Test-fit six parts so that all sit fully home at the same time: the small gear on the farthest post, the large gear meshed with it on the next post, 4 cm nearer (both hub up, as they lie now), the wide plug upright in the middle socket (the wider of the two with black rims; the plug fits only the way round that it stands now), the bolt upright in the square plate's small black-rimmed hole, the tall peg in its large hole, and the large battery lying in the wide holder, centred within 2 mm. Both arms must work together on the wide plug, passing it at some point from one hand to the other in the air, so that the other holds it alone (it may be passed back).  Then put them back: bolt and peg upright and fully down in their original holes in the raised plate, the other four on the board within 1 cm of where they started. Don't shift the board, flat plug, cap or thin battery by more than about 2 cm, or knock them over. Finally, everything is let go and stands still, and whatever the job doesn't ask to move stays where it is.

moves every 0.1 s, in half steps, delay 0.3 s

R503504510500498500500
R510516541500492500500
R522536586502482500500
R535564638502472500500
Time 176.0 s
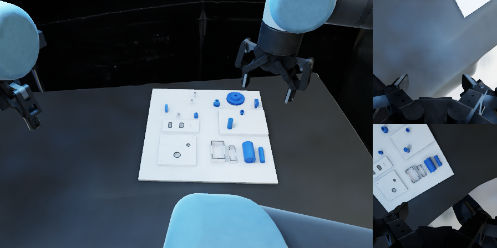C546 R545605375499600497584499446085 L423603355498600500582501443085

R549598685502460500500
R558634722502452500500
R548616679502460500500
R549646689502456500500
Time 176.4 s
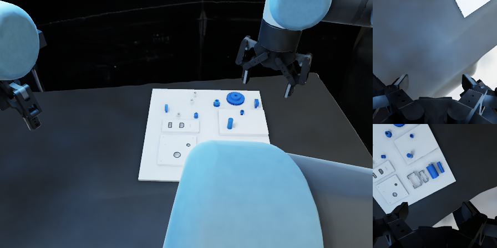C546 R548610386499600497588500453085 L423603355498600500582501443085

R550676692502452500500
R540646650502462500500
R540674654502458500500
R539690644502458500500
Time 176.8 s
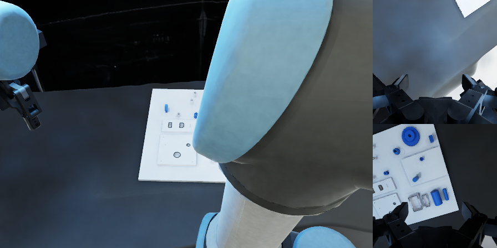C546 R554625410499600498595500470085 L423603355498600500582501443085

R537702638502458500500
R533694620502460500500
R524658589500470500500
R517610556500480500500
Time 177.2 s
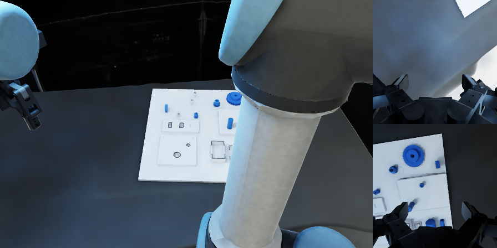C546 R559646429500600499599500488085 L423603355498600500582501443085

R509568531500488500500
R505538514500494500500
R504520504
R502510500
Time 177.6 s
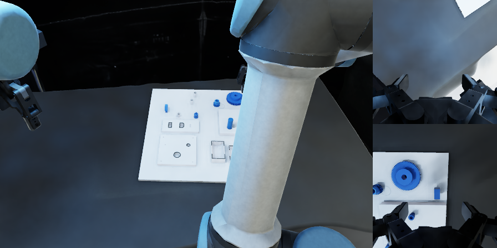C546 R562663440500600500600500500085 L423603355498600500582501443085

R502506500
R502504498
R500504498
hold
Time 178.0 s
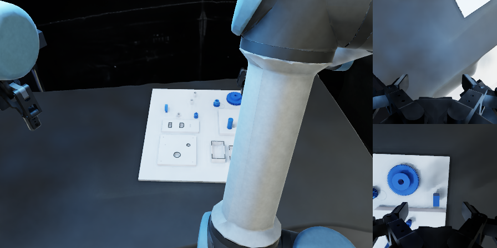C546 R562665440500600500600500501085 L423603355498600500582501443085

hold
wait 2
R500500498500500500460
R502500498500500500460
R502500500500500500460
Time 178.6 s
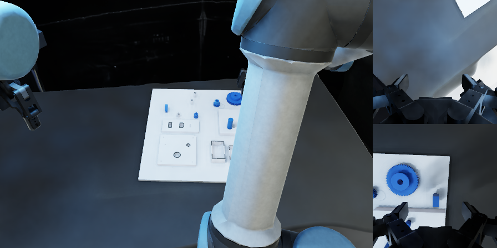C546 R562666440500600500600500501085 L423603355498600500582501443085

hold
R502500502500502500460
R502500502500502500461
R502500502500502500476
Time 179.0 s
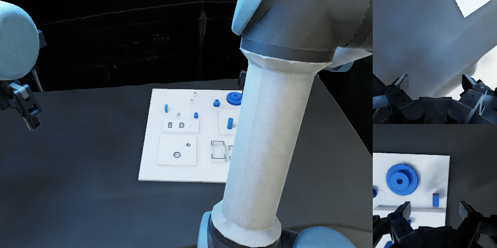C546 R562666440500600500600500501063 L423603355498600500582501443085

R502500502500502500479
R502504502500500500483
R502506502500500500494
R502508500
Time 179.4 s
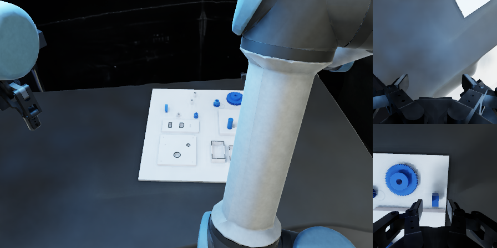C546 R562666440500600500600500500030 L423603355498600500582501443085

R500508500
R500508500
R500510500
R500510500
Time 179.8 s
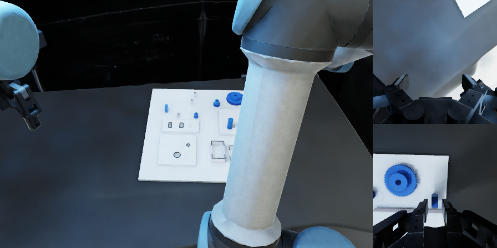C546 R563667440500600500600500500024 L423603355498600500582501443085

R500510498
R498510498
R498512498
R498512498
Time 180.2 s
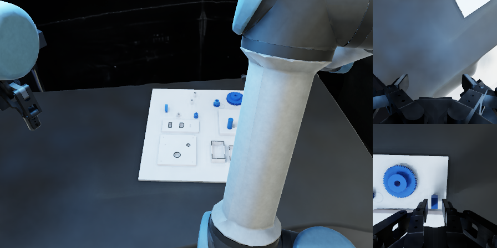C546 R563667441500600500600500500024 L423603355498600500582501443085

R498512498
R498512498
R498510498
R498508498
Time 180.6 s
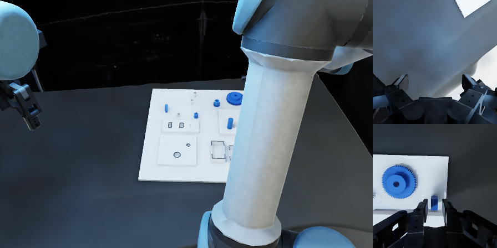C546 R563669441500600500600500500024 L423603355498600500582501443085

R498506496
R498504496
R498502496
hold
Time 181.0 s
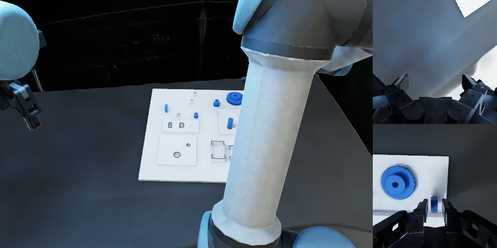C546 R563669441500600500600500500024 L423603355498600500582501443085

hold
hold
hold
hold
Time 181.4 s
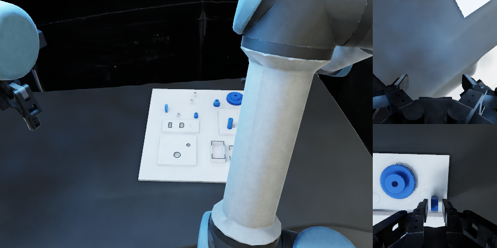C546 R563670440500600500600500500024 L423603355498600500582501443085

R500498502500500498476
R500498502500500500476
R500498502500500500476
hold
R500498502500500500484
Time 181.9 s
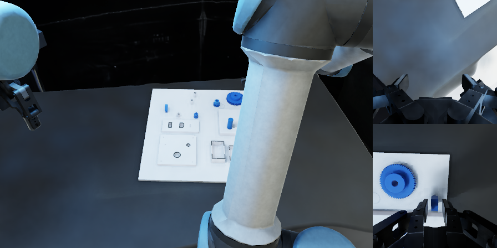C546 R563670440500600500600500500024 L423603355498600500582501443085

R500500502500500500488
R500500502500500500488
R500500502500500500488
hold
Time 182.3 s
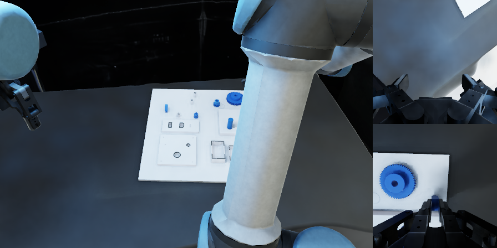C546 R563670441500600500600500500012 L423603355498600500582501443085

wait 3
R498490498
R500478498
R500466498
R500462500
R500468500
R500476502
R500484502
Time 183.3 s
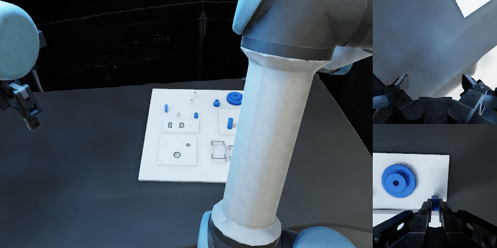C546 R563668440500600499600500500012 L423603355498600500582501443085

R500488502
R502490502
R502492502
R502492502
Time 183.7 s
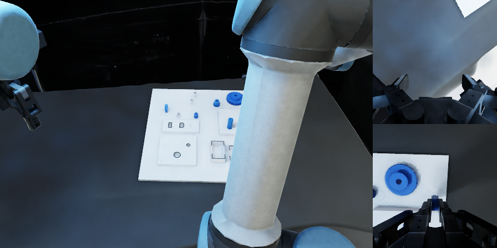C546 R562666440500600499600500500012 L423603355498600500582501443085

R500494500
hold
hold
hold
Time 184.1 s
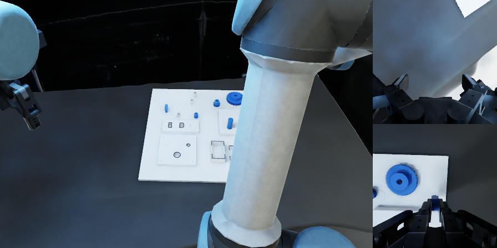C546 R563665440500600499600500500012 L423603355498600500582501443085

hold
hold
hold
hold
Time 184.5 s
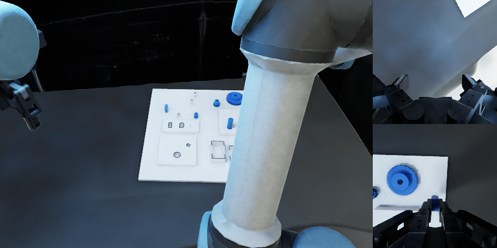C546 R563665440500600500600500500012 L423603355498600500582501443085

R492504495500500504490
R471504483498498518490
R439500468497498536490
R404492451495498558490
R373476438495500576490
R354456432498502588490
R349438436501506595490
R359424445504508591490
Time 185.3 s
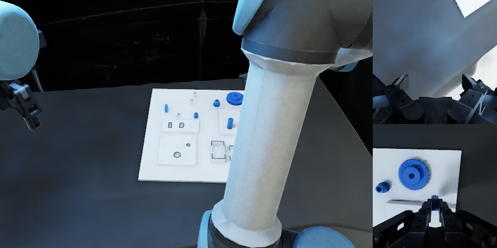C546 R554665436483599498599517501011 L423603355498600500582501443085

R379420459505510581490
R410432472504510563490
R443450483504508543490
R469468491502506524490
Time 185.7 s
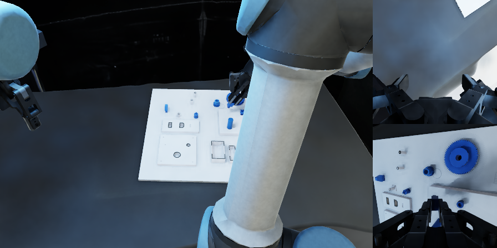C546 R536658428448585499585552499011 L423603355498600500582501443085

R486482497501504512490
R496492500501502506490
R500496500
hold
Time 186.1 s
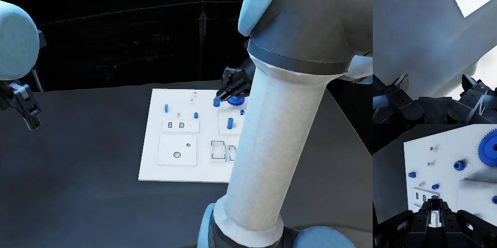C546 R529653426435576501576565498011 L423603355498600500582501443085

hold
hold
hold
L507500509500502498500
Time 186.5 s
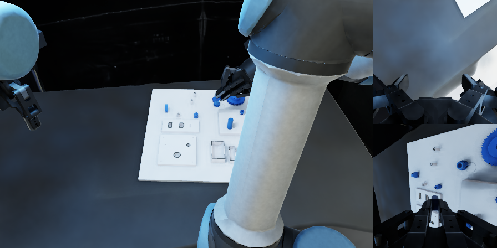C546 R529652426433574502574567498011 L423603355498600500582501443085

L527504531501506494500
L558510568503514486500
L596516611506524476500
L636526653511534467500
L675538691514544457500
L646532658511536465500
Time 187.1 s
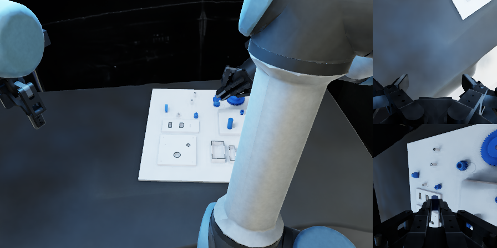C546 R529652426433574502574567498011 L427604360502600500581499441085

L671544675516542459500
L693558687518548456500
L661550650515540463500
L688566664520548458500
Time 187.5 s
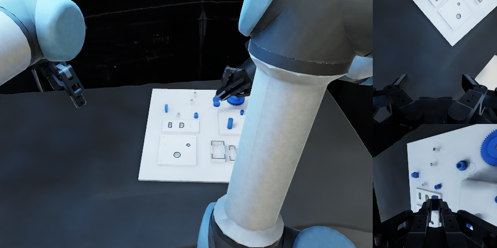C546 R529652426433574502574567498011 L443608377516599503571491430085

L705584668525554452500
L668570634520544462500
L686588638524550456500
L695602631526554454500
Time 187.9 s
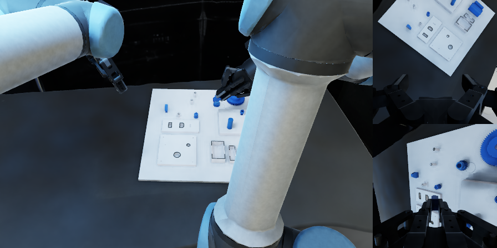C546 R529652426433574502574567498011 L466616399535594505553485416085

L655584601522544462500
L664598594526546460500
L661606581526546458500
L660614569528548458500
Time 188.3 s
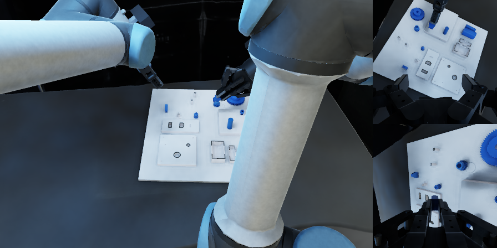C546 R529652426433574502574567498011 L488627416552585504531485406085

L649614556528546458500
L627600540525540464500
L594576525521530474500
L561550514514520483500
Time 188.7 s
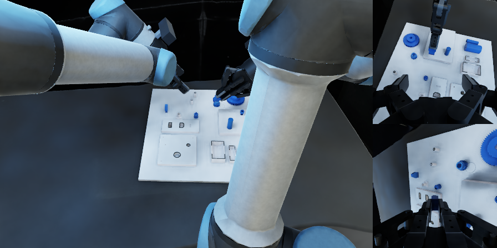C546 R529652426433574502574567498011 L506640425566575501511492401085

L537528508509512491500
L522514506505506494500
L512506503
L508502503
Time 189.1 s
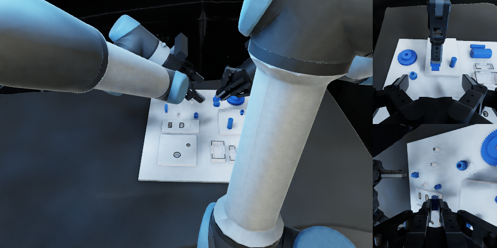C546 R529652426433574502574567498011 L517649428573568498499499400085

L506500503
L506500503
L504500502
hold
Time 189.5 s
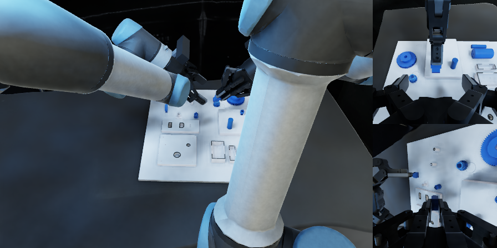C546 R529652426433574502574567498011 L518650428574567498498500400085

hold
hold
hold
hold
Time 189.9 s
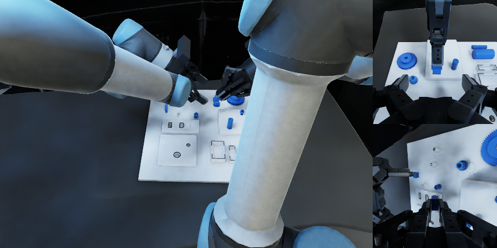C546 R529652426433574502574567498011 L518650428574567498498500400085

L502504496500500500460
L507508495500500500460
L511512493500500500460
L513516493
L509516493500500500460
L509516495500500500472
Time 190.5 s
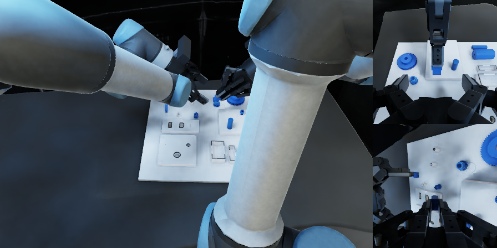C546 R529652426433574502574567498011 L519650428574567498498500400077

L509514495500500500487
L508514497498500500488
L510514497498500502492
L508514497
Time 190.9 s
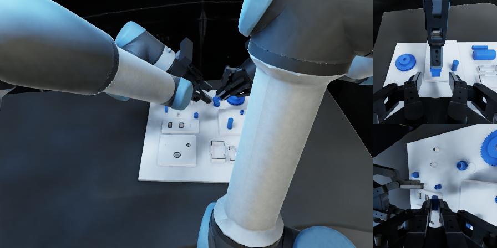C546 R529652426433574502574567498011 L520651428575567499497501400041

L508512499
L508510499
L508510501
L508508501
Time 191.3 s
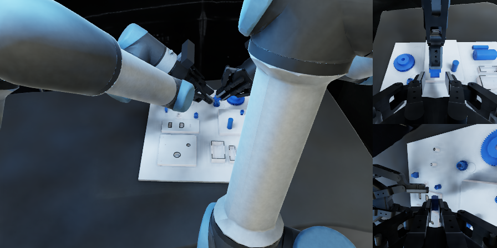C546 R529652426433574502574567498011 L521653427574567498497500400033

L506506501
L506506501
L506506501
L506506501
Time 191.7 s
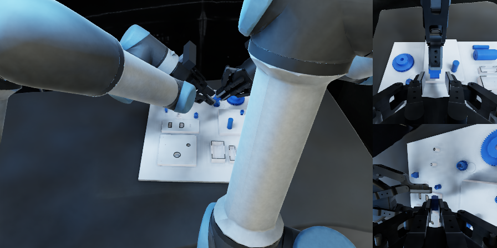C546 R529652426433574502574567498011 L522654427574567498497500400033

L506506501
L506506501
L506506501
L506508501
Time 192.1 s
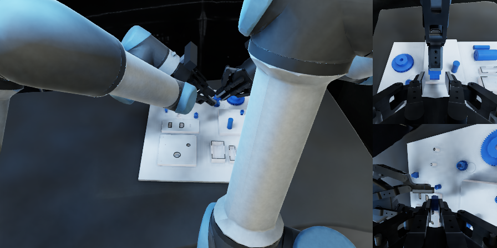C546 R529652426433574502574567498011 L523654427574567498497500400033

L506508501
L504506500
L502504500
hold
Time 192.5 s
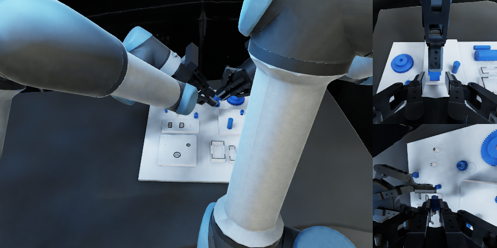C546 R529652426433574502574567498011 L524655427574567498497500400033

hold
hold
L500500500500498500467
L500500500500498500467
L500500500500500500467
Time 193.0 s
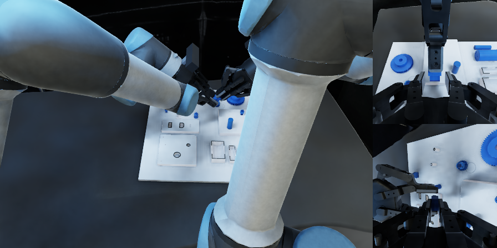C546 R529652426433574502574567498011 L524655427574567498497500400033

hold
L500502498500500500475
L500502498500500500481
L500502498500500500481
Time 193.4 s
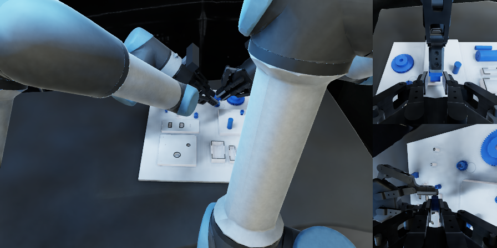C546 R529652426433574502574567498011 L524655427574567498498500400019

L500502498500500500481
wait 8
R500500500500500500519
R500500500500500500519
R500500500500500500519
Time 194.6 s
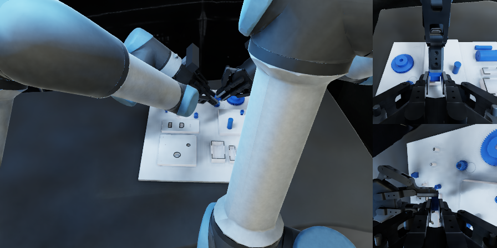C546 R529652426433574502574567498011 L524655427574567499498500400019

R500500500500500500519
R500500500500500500517
hold
hold
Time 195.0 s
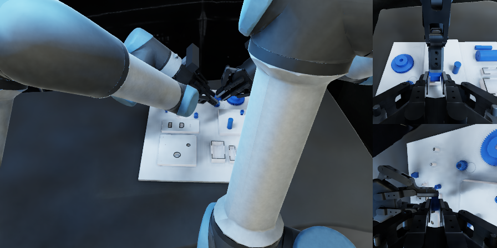C546 R529652426433574502574567498028 L524655427574567499498500400019

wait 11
R502500498
hold
hold
R500500498500500500470
R500500498500500500470
R500500498500500500470
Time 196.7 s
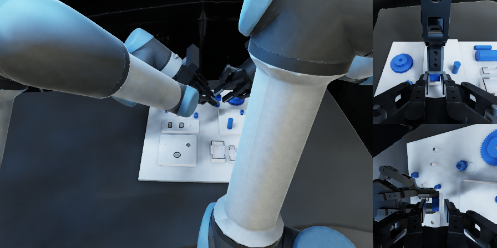C546 R529652426433574502574567498030 L524656427574567498498500400019

hold
R502500500500500500478
R500498500500500500489
R500498500500500500489
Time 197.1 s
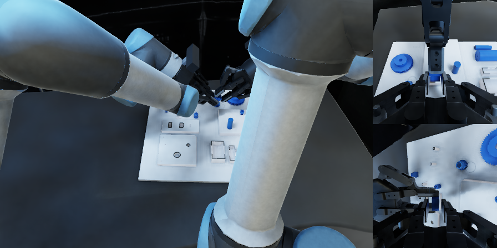C546 R529652426433574502574567498011 L524655427574567498498500400019

R500498500500500500489
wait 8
L498500502500500500517
L498500502500500500517
L498500502500500500517
L498500502500500500517
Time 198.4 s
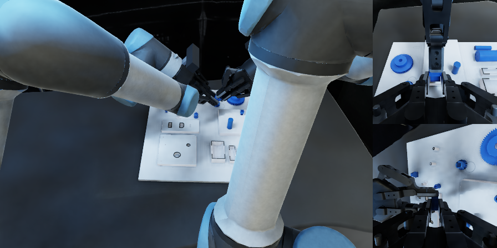C546 R529652426433574502574567498011 L524655427574567498498500400019

L498500502500500500517
hold
hold
hold
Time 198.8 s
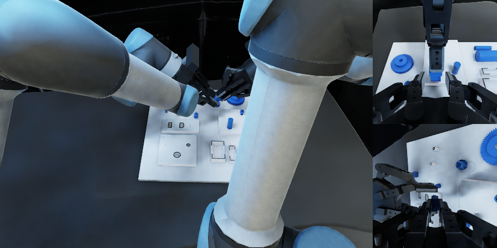C546 R529652426433574502574567498011 L524655427574567498498500400036

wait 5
L492492499
L482484498
L474476500
L468470499
L468468499
L474474500
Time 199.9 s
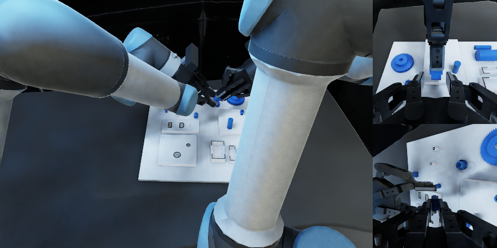C546 R529652426433574502574567498011 L523655427574567498498500400036

L482480498
L490486499
L494490499
L496492498
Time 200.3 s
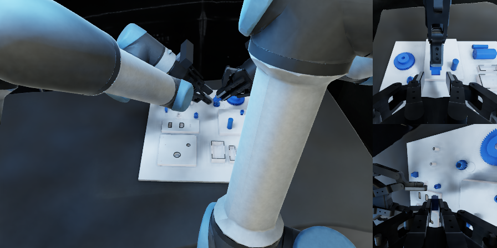C546 R529652426433574502574567498011 L520652427574567498498500400036

L498492498
L498494498
L500496500
hold
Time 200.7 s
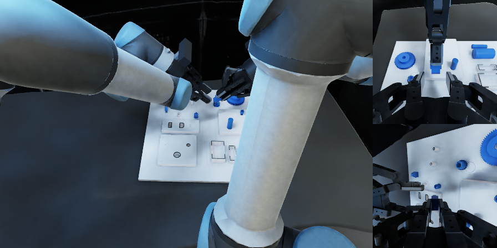C546 R529652426433574502574567498011 L519651427574567498498500400036

hold
hold
hold
L496496500500498502500
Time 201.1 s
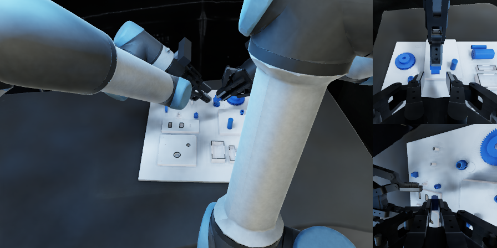C546 R529652426433574502574567498011 L519651427574567498498500400036

L482482498495494506500
L458462494491486513500
L429436485486476521500
L396412472481466530500
L364392455476458538500
L334376432472450544500
L304368405469442549500
